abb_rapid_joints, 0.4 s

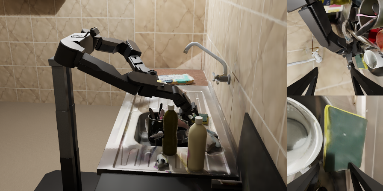R joints -65 -2 67 -20 3 35 18, 683 -46 17, 55 17 -82, 84 -10 54, 54. L joints 63 -49 -95 107 -28 7 -11, 451 62 198, 59 -79 -17, -3 19 -98, 58. Camera 536 -1773 789, -8 94 -34, 100 9 0
T_ROB_R: MoveAbsJ [-64.7,-2.2,67.3,-19.7,3.0,34.5,18.3], vmax, fine, tool0;
T_ROB_R: g_MoveTo 54.5;
T_ROB_L: MoveAbsJ [63.4,-48.8,-95.2,107.2,-28.4,7.4,-11.4], vmax, fine, tool0;
T_ROB_L: g_MoveTo 58.5;

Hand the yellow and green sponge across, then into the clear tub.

T_ROB_R: MoveAbsJ [-64.3,-3.8,65.9,-17.2,2.6,25.1,19.4], vmax, fine, tool0;
T_ROB_R: g_MoveTo 54.9;
T_ROB_L: g_MoveTo 59.5;
